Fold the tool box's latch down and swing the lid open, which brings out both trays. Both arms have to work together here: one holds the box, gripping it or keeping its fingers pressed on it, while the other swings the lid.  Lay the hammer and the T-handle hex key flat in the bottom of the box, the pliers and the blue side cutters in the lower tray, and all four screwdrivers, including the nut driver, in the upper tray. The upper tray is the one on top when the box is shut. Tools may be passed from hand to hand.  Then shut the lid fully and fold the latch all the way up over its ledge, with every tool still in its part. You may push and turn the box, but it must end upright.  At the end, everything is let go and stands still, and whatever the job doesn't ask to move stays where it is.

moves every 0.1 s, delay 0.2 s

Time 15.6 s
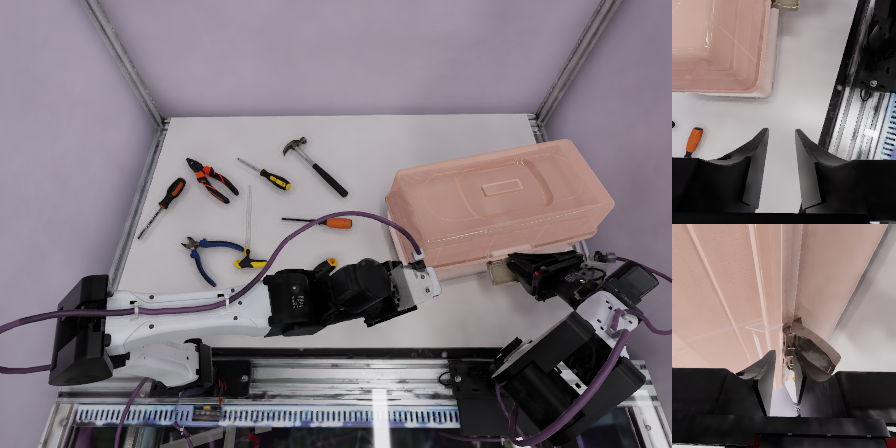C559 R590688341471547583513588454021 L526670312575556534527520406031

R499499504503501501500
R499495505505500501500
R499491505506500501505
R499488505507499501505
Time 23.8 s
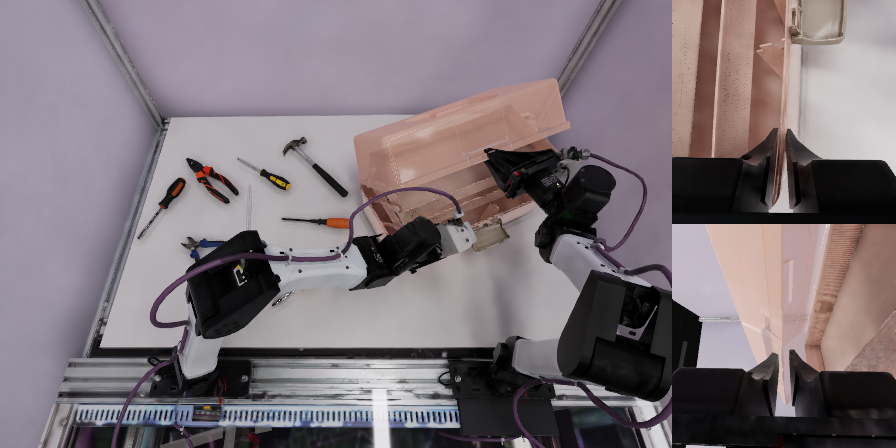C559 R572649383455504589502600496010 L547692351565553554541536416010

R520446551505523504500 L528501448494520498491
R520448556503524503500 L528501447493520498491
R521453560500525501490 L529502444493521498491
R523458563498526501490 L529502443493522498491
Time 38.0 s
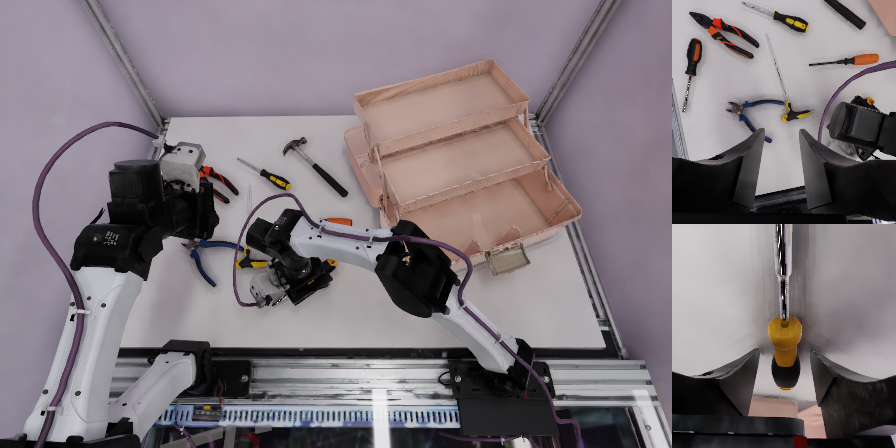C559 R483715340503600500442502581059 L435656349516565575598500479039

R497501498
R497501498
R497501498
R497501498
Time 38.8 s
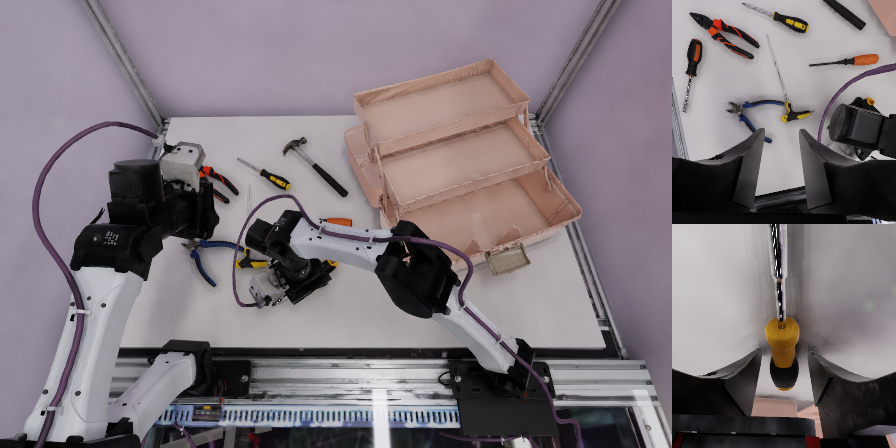C559 R482715340502600502442499581037 L435656349516564575598500479039

R501501497498499500470
R501501497498499500471
R501501497498499500471
R501501497498499500471
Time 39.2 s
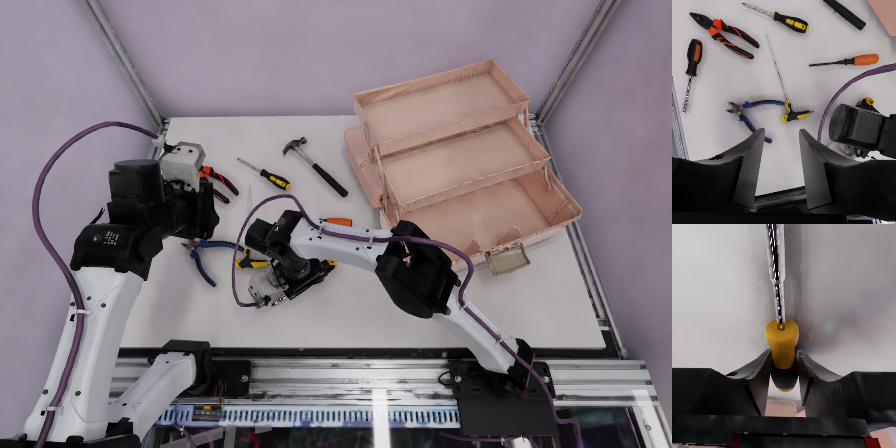C559 R482715340501600502442499581029 L435656349516564575598500479039

R501491497
R501481497
R501466497
R499452498499499502490
R496432508504497508490
R495419517509496514490
R497400532514492521490
R497382545519490528490
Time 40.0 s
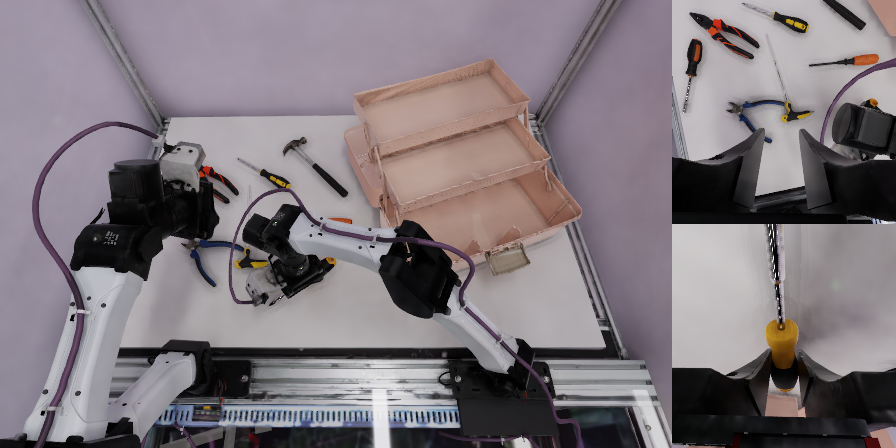C559 R482709339500600499441501580029 L435656349516564575598500479039

R505376559523490529490
R513379566526492528490
R520390569529494524490
R522396569530495522490
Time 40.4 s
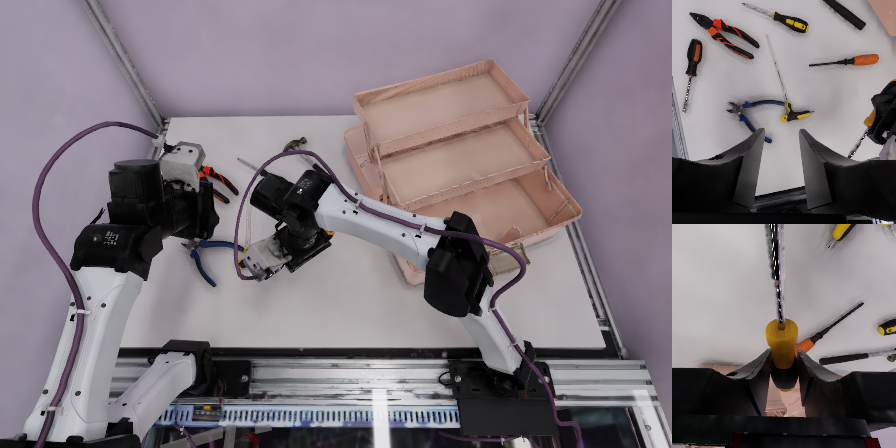C559 R483681350476596512438476574029 L435656349516564575598500479039

R529399571532498519490
R535398573534500518490
R543399576535504515490
R549399577536507514490
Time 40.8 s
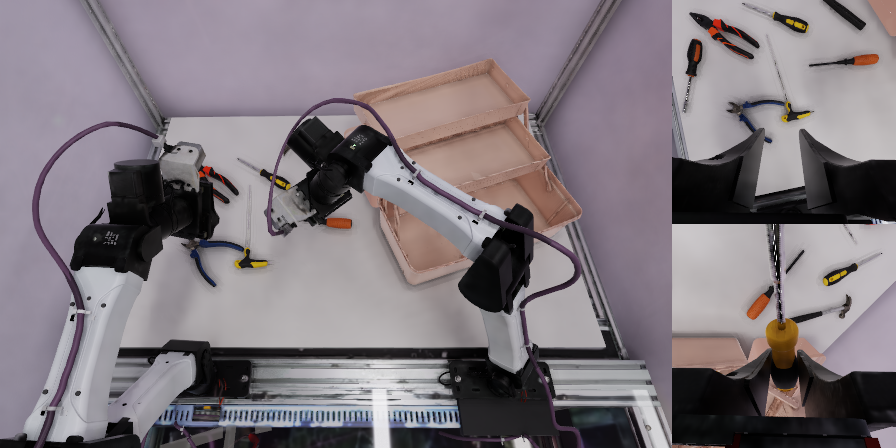C559 R491662368463588529442453566029 L435656349516564575598500479039

R556405578535510512490
R562409579535512510490
R569416578534514508490
R573420578533515506490
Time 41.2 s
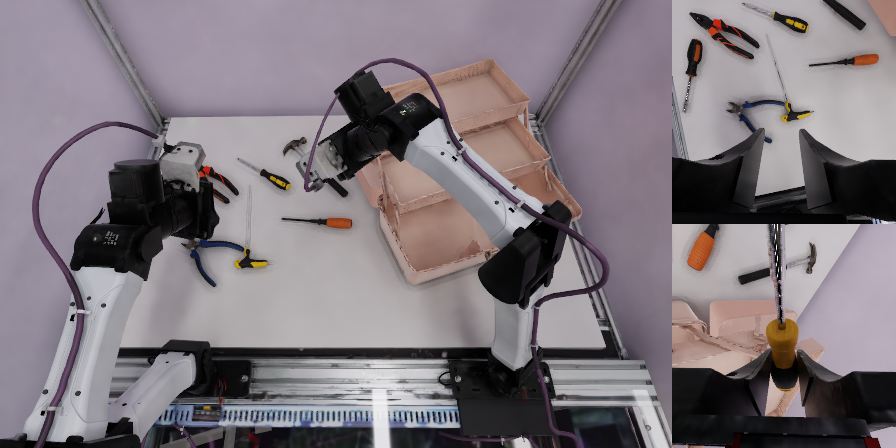C559 R504650387459579546449439561029 L435656349516564575598500479039

R576430576531515505490
R578439575529515503490
R578458574525515502490
R577473573522514501490
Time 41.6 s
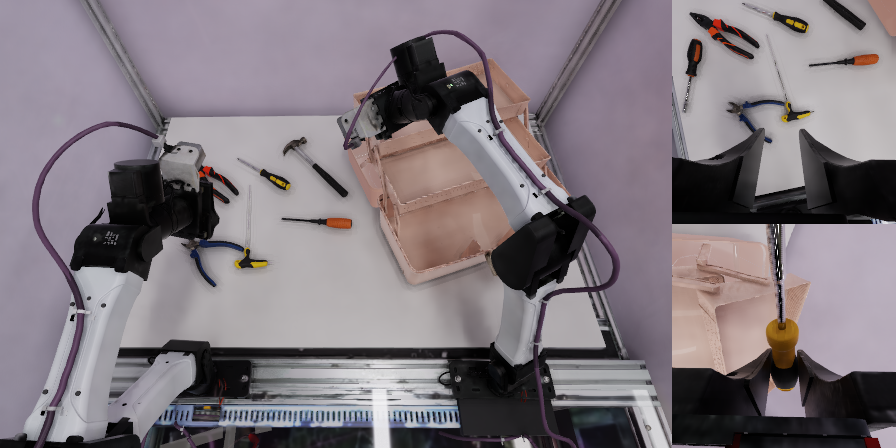C559 R526641408465568565460427555029 L435656349516564575598500479039

R576486570519512501490
R576490566518510502490
R570490557517508502490
R564489550517506502490
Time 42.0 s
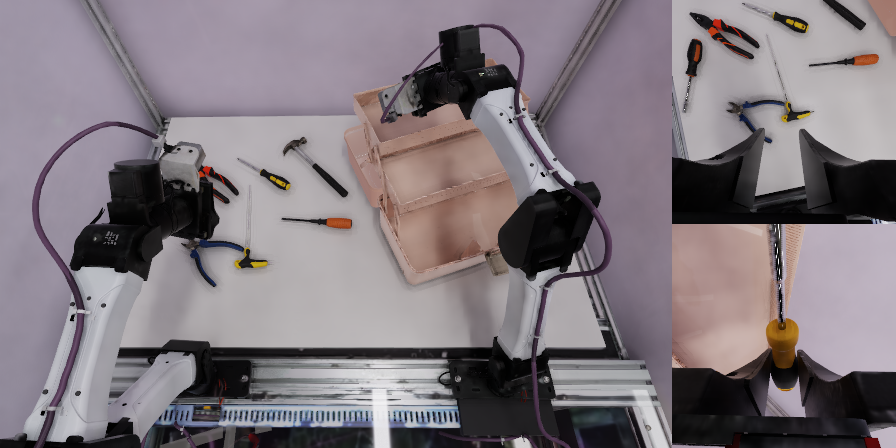C559 R552647429476562574468423555029 L435656349516564575598500479039

R547480539516504501490
R533473531516502501490
R519466522515501500490
R511458517516501500490
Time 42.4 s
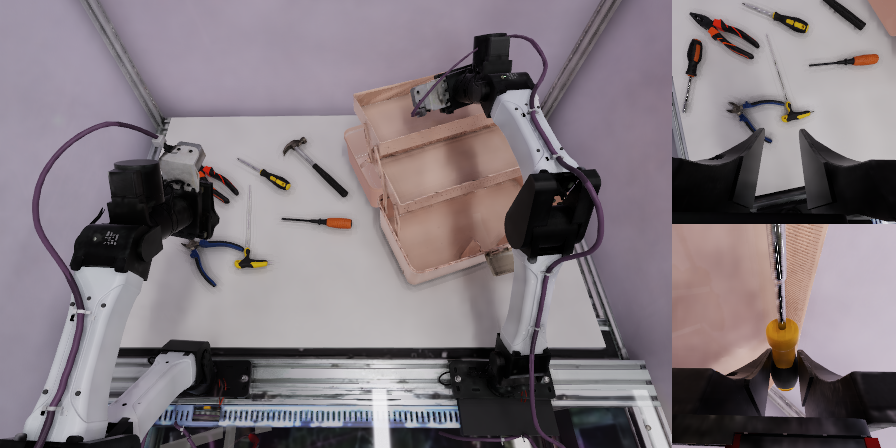C559 R570657439480561577474421556029 L435656349516564575598500479039

R507452513516501499490
R507452512515501499490
R508454511514502499490
R508455510514502499490
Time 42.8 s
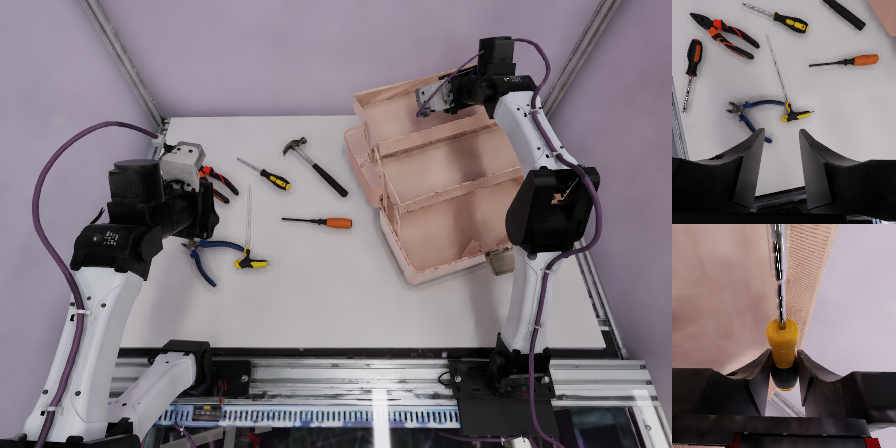C559 R570658441479560577474420554029 L435656349516564575598500479039

R507459509513502499490
R506471506509501499490
R506482502505502499490
R506488500503502499490
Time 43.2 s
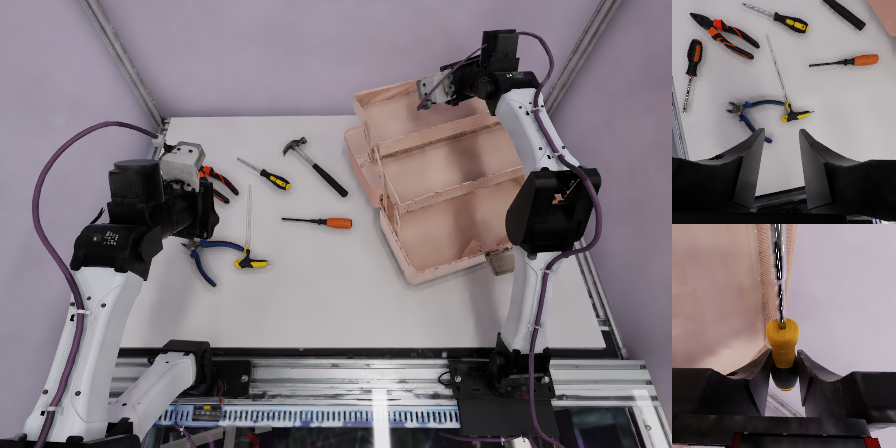C559 R570651444478553582474416547029 L435656349516564575598500479039

R505494499
R505497498
R504498498
R502498497
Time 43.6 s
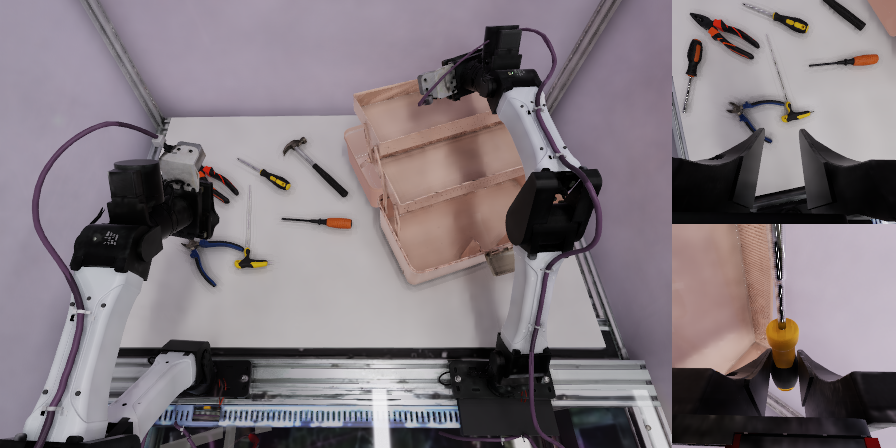C559 R571647445480550584473414544029 L435656349516564575598500479039

R501498497
R499498497
R499498498
R499498498
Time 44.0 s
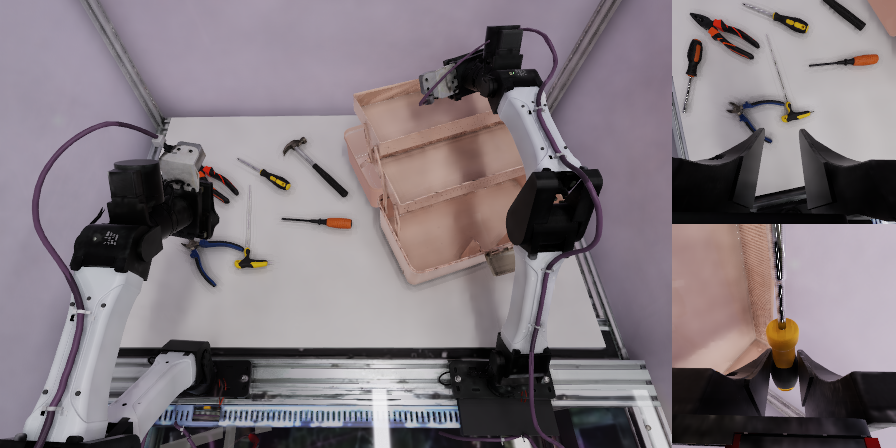C559 R572647445481550584474415545029 L435656349516564575598500479039

R499498498
R499499498
R499499498
R499501498
R499504499
R499506500
R499507500
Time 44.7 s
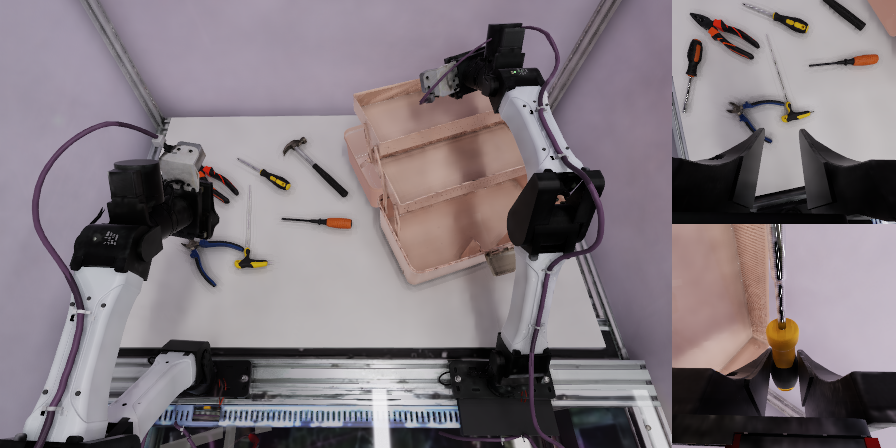C559 R572645444481549585474414544029 L435656349516564575598500479039

R499506500
R500512502497500500490
R500518503496500501490
R501527506494500501490
R502537510492500501490
R502543512491500501490
R502547514491500501490
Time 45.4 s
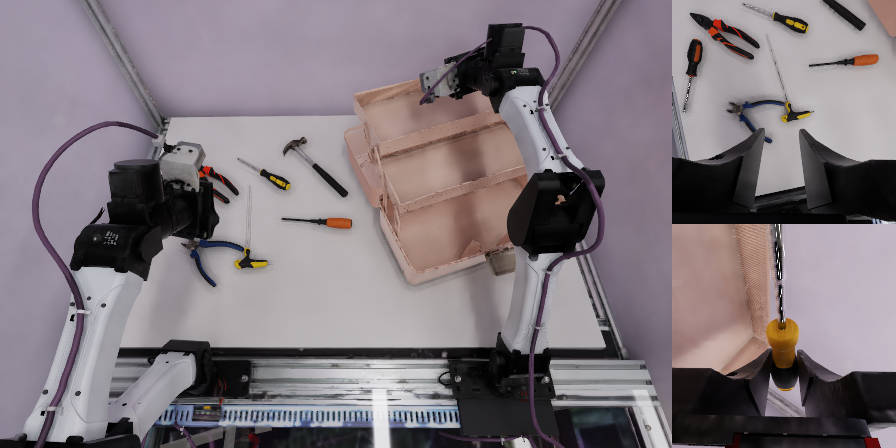C559 R572646444481550584474414544029 L435656349516564575598500479039

R502546513492500501490
R502539511493500501490
R502531510495500501490
R501529509495500501490
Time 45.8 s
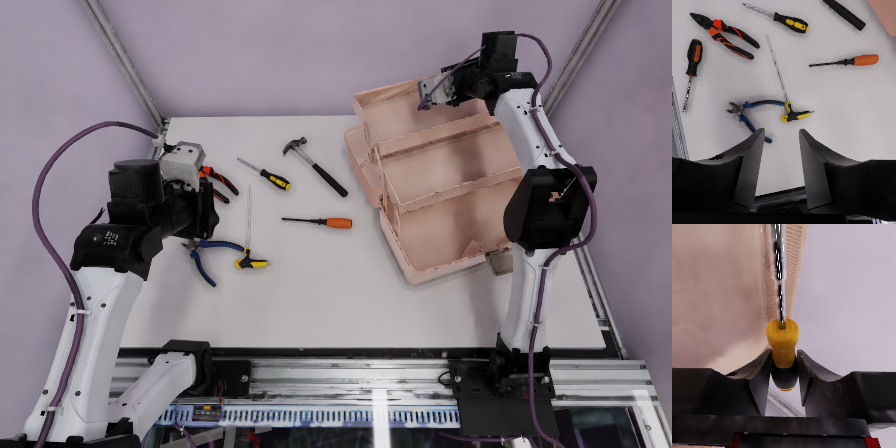C559 R572655445481556581473418550029 L435656349516564575598500479039

R501530509495500501490
R501530509495500502490
R501527509496500502490
R501523508496500502490
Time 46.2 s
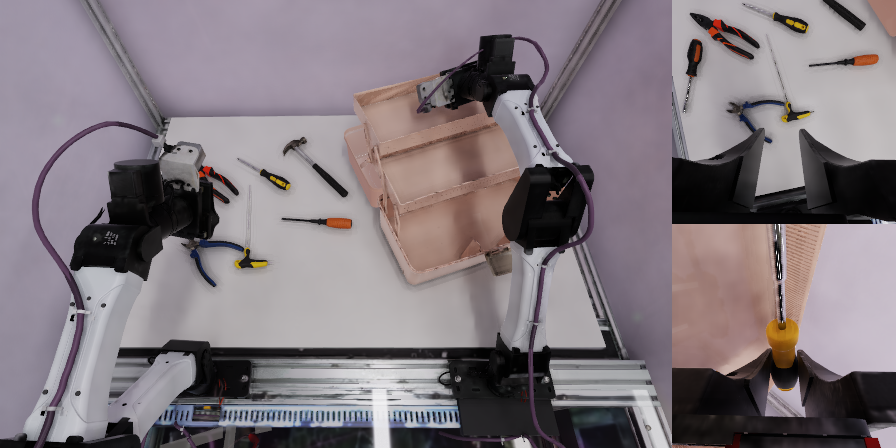C559 R572658446481557580473419552029 L435656349516564575598500479040

R501521508497500502490
R501520507497500502490
R500519507497500502516
R500519507497500502516
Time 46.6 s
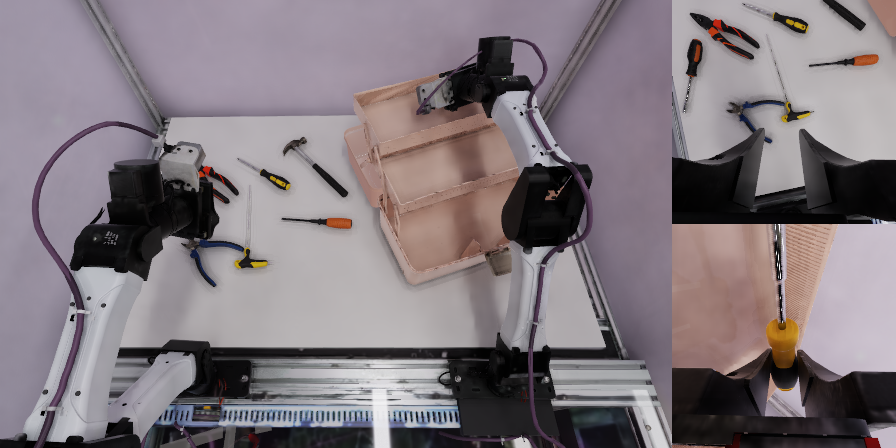C559 R572659446481558579473419552029 L435656349516564575598500479040

R500518507497500502515
R500512505
R499504502
R499502499
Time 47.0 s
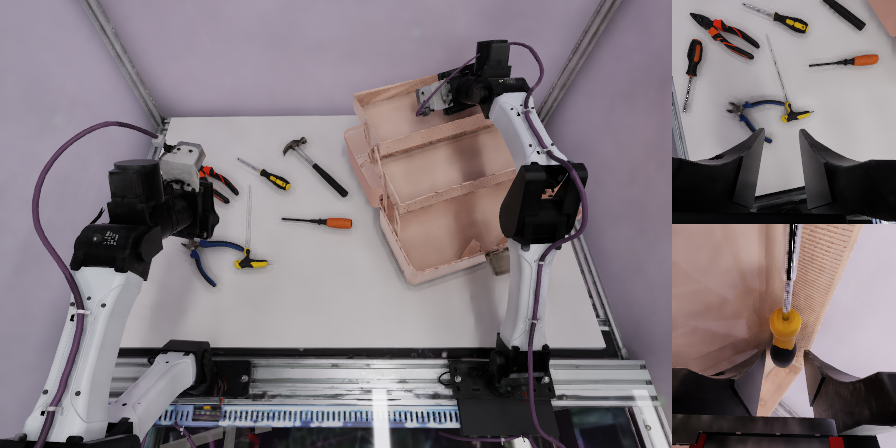C559 R573664448481559578474420554044 L435656349516564575598500479040

R499503498
R499503498
R500503498
R500504498
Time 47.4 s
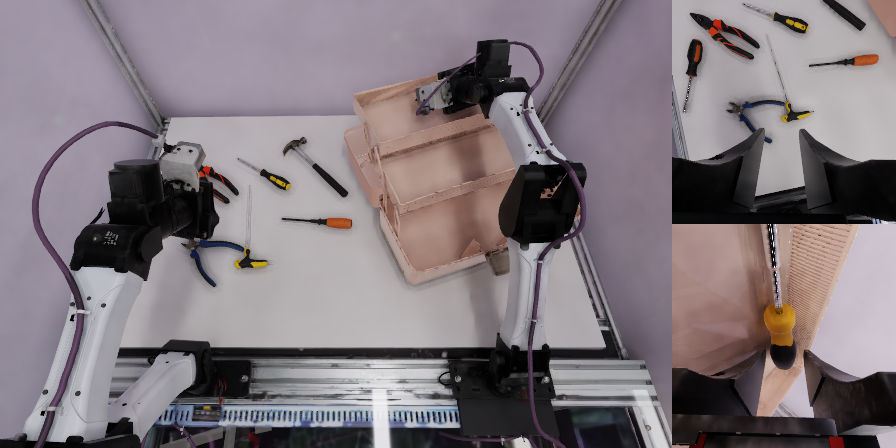C559 R572663448480558579475419554044 L435656349516564575598500479040

R500503498
R500503499
R500503499
R500502499
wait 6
R500493498501500499500
R500485497503500499500
R500474495505500499500
R500463493507500500500
R494446487509499501500
R488429481511499503500
R462423470508498510500
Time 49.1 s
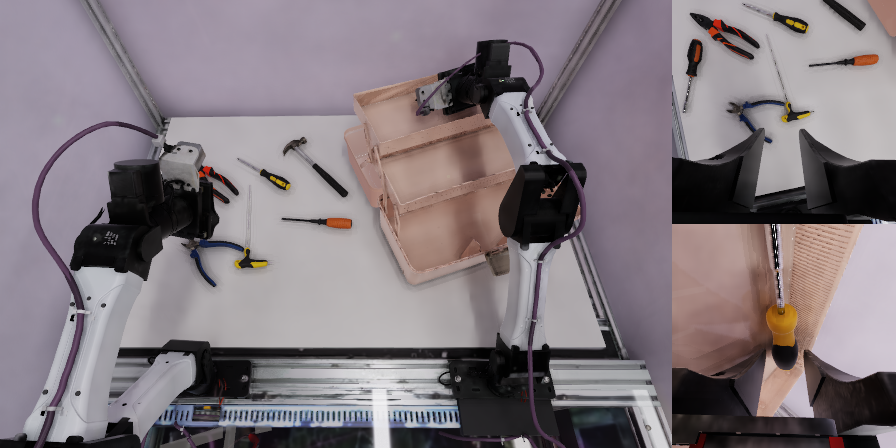C559 R572663448480559578475420554044 L435656349516564575598500479040

R438426461504496516500
R412438454500493520500
R398448450496491521500
R398457447494491521500
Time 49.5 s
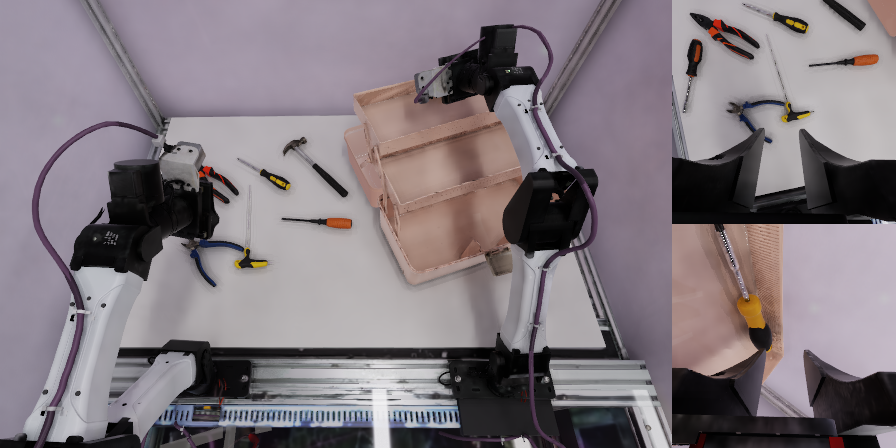C559 R561647440474554580482416551044 L435656349516564575598500479040

R405461446492492520500
R411470442489493519516
R414475439488493517516
R418491436483494515512
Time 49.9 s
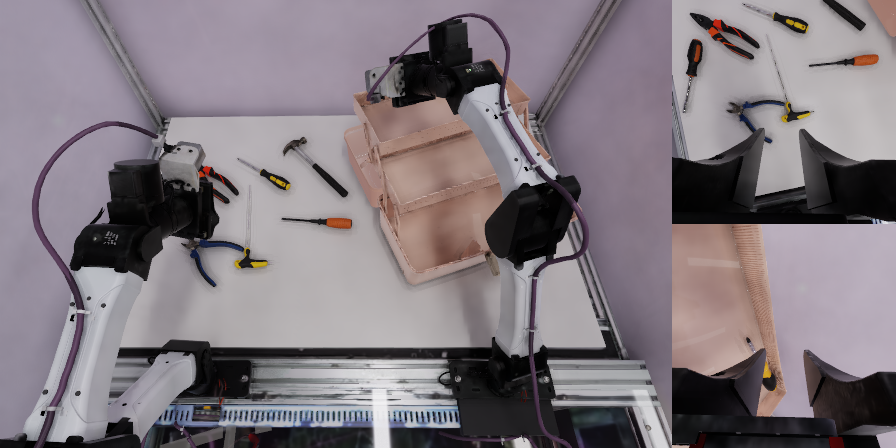C559 R529643427457557570490420559048 L435656349516564575598500479040

R422506434480495513500
R433524436475499509500
R443543439470501505500
R460564443465505500500
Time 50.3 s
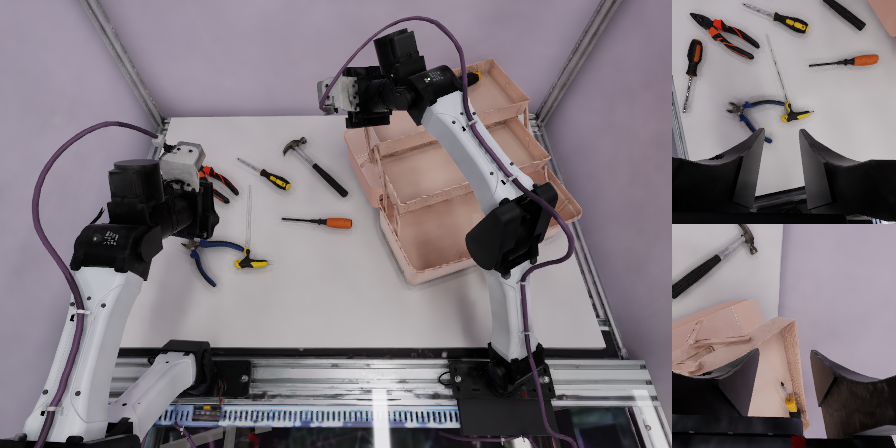C559 R503646408446564555493431572059 L435656349516564575598500479040

R472583448462508496500
R489595449459512491500
R499598448458515489500
R508588451462515488500
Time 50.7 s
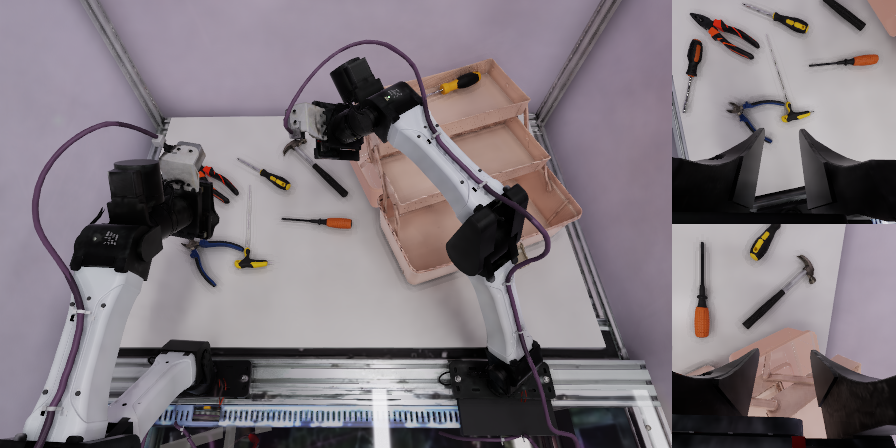C559 R493666394450579534497458591059 L435656349516564575598500479040

R512577455466514488500
R511554464474511490500
R507536471481508493500
R503521479488504496500
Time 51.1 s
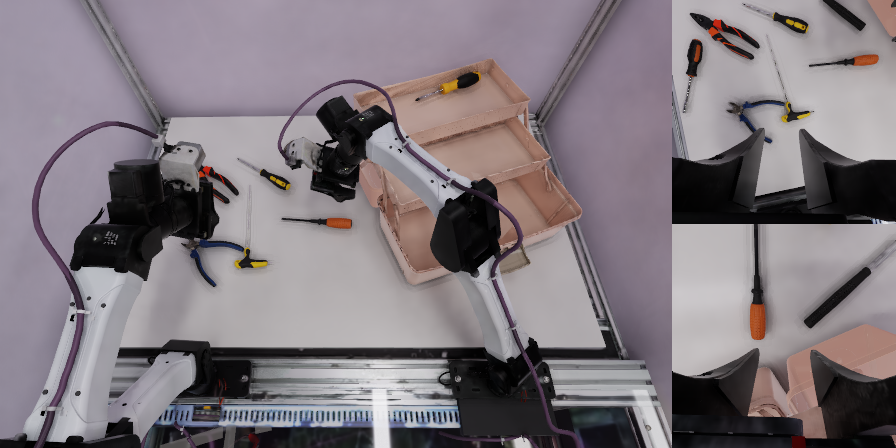C559 R496690383464592512508490599059 L435656349516564575598500479040

R500511484492501498500
R498507488495500499500
R498506489496499499500
R498506490496499499500
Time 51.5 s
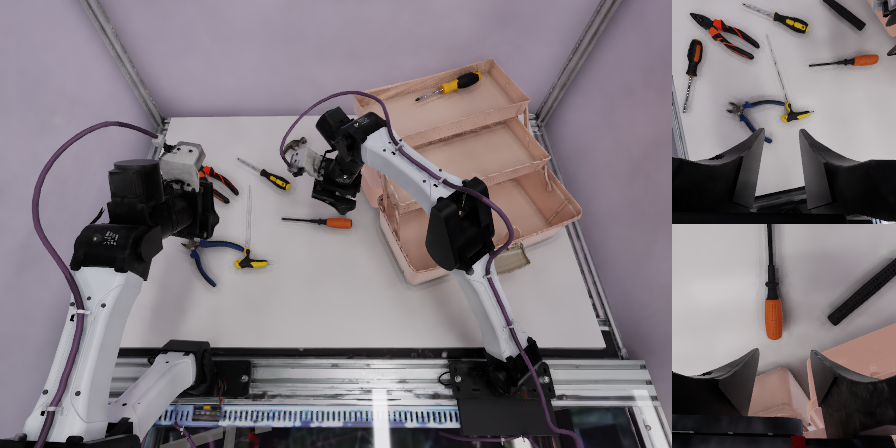C559 R498693380467594507512497599059 L435656349516564575598500479040

R498506490496498499500
R498506491497498499500
R498505493497499499500
R499504495
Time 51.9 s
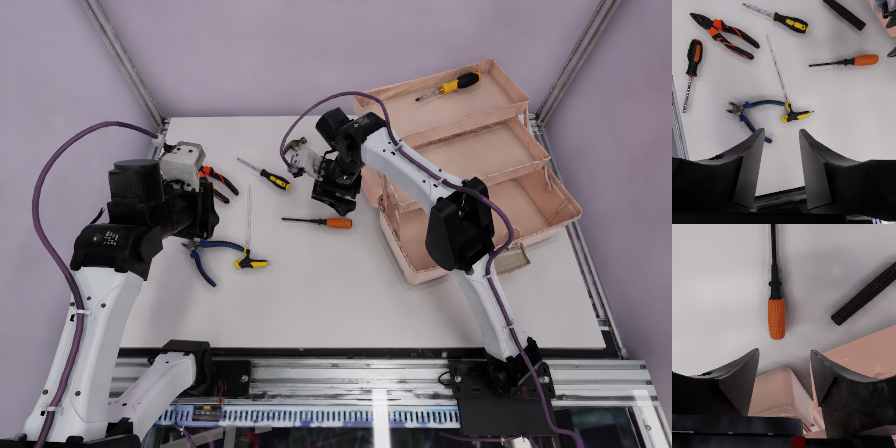C559 R497694379467594505512499599059 L435656349516564575598500479040

R500502498
hold
R500498502
R500498502
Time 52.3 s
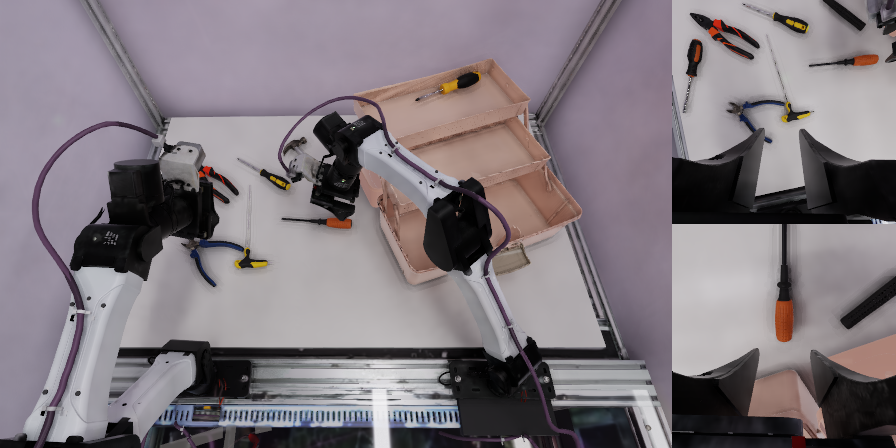C559 R497695377468595503511501599059 L435656349516564575598500479040

R500498502
R500498502
R500498502
R500498502
R500498502
R500498502
R497505502
R495512502
R491524502
R487536501
R487541500
R487538500
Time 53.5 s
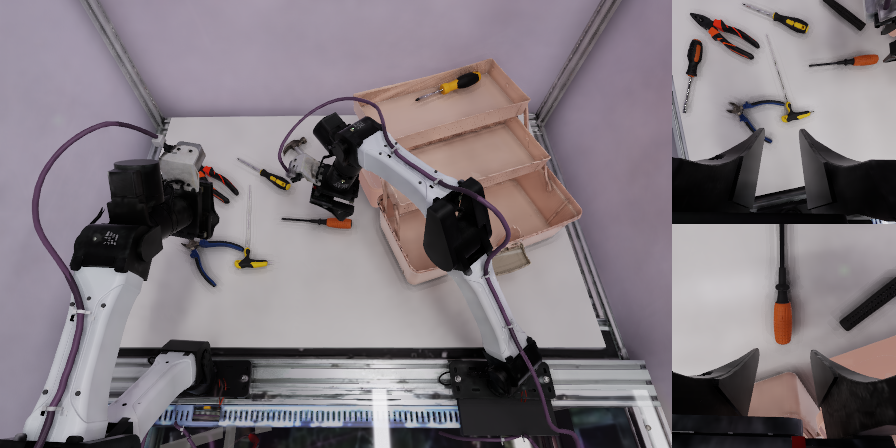C559 R496699377467594503512501599059 L435656349516564575598500479040

R490531502
R492525503503500501500
R494520504503500501500
R495518503
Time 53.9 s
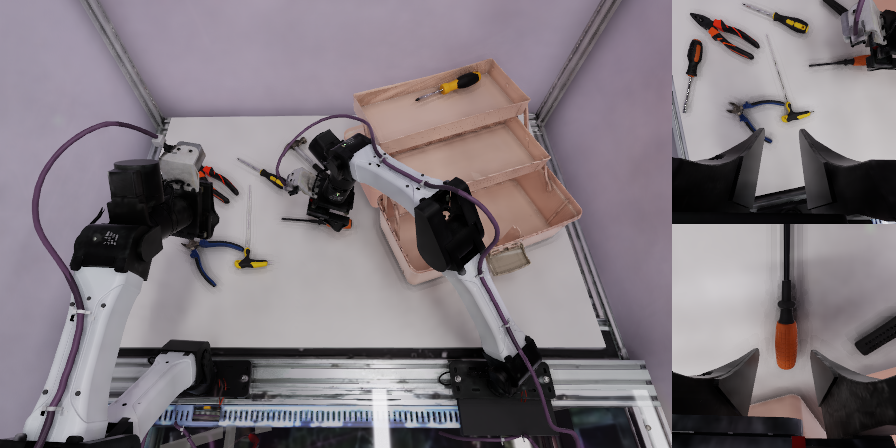C559 R494709377468595501512502599059 L435656349516564575598500479040

R496515502
R497514501
R498512499
R498509500
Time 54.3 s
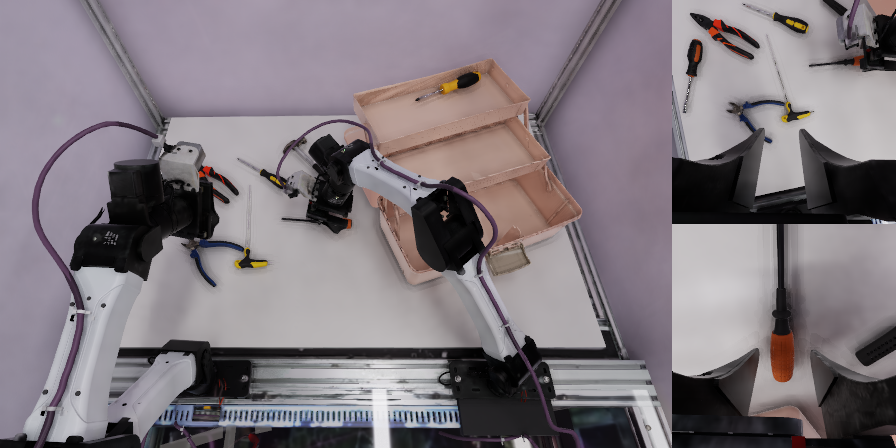C559 R493712377467594503512501599059 L435656349516564575598500479040

R498508499
R499507499
R499507498
R499507498
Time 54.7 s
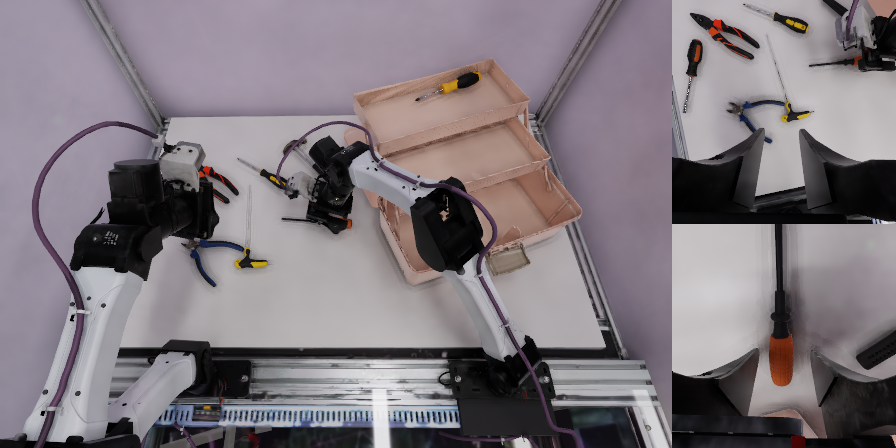C559 R493713378467594503512501599059 L435656349516564575598500479040

R500507498
R500505499
R501502501
R501502501
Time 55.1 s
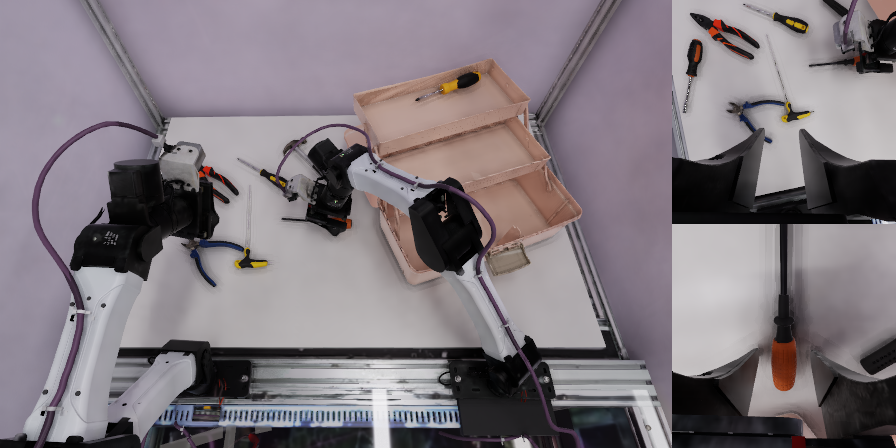C559 R493714377467594503512501599059 L435656349516564575598500479040

R501502501
R502502501
R502502500
R502502500
R502502500
R502502500
R502502500
R502502500
R502502500500500500476 L493505506497499501500
R502502500500500500476 L487510512495498502500
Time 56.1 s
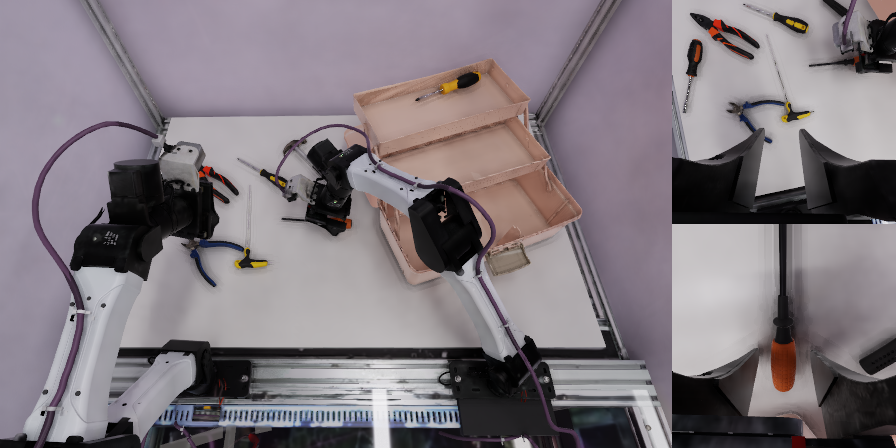C559 R492714377467594504512500599059 L435656349516564575598500479040

R502502498499500500460 L468523528489497504500
R502502497498500500462 L455532540485498506500
R503502497498500499469 L444541551482501506515
R503502497498500499477 L441545555483506505515
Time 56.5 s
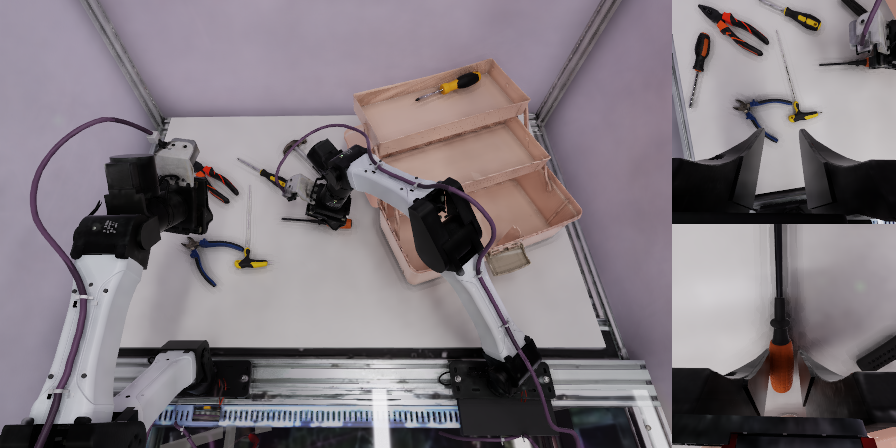C559 R492714378467594505512499599024 L427660355509571570599501486040

R503502497498500499477 L441544555488512502511
R503502497498500499477 L441538556494515501500
R503502497 L442539557499519499500
R502502497 L444543556501522498500
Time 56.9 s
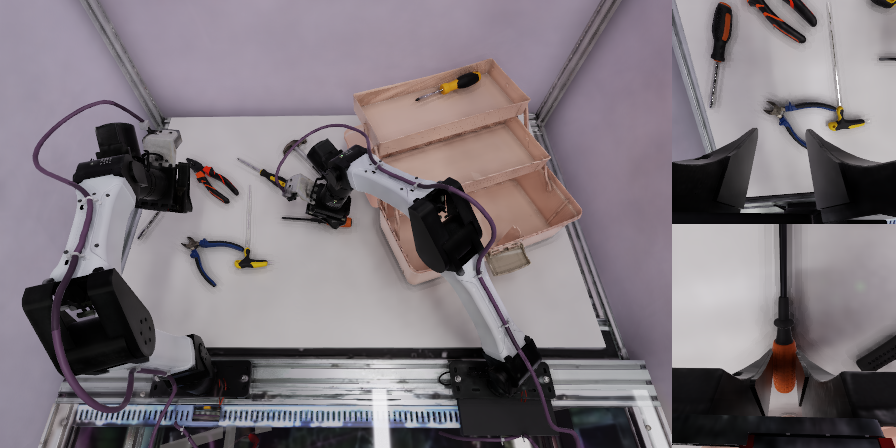C559 R492714378467594505512499599024 L405677371507585553599501486054

R502492497 L451540551505523497500
R502482497 L457536545508522497500
R501467498 L473524533509519497500
R499453500501500501490 L484514525509517497500
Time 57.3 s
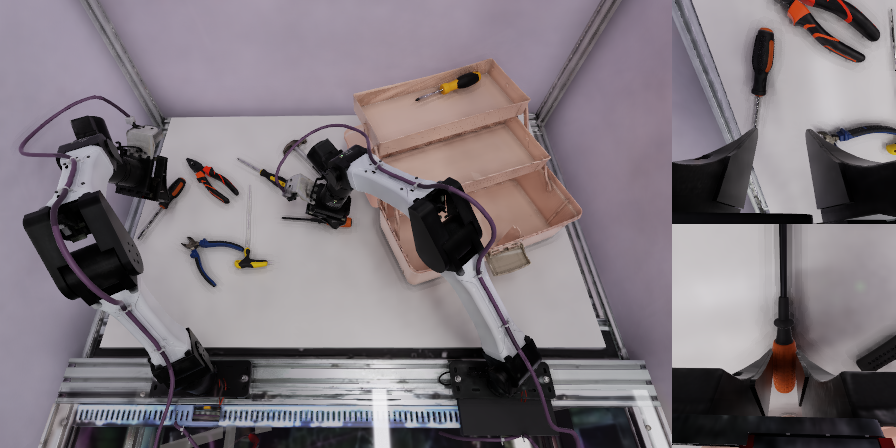C559 R493714377467594504512500599024 L385692387514585550596499473054

R491434506507503507490 L497505516507513497500
R484420511512506511490 L503500510505509497500
R475400514517518518490 L508500505503507497500
R464375518523530524490 L508501502502505496500
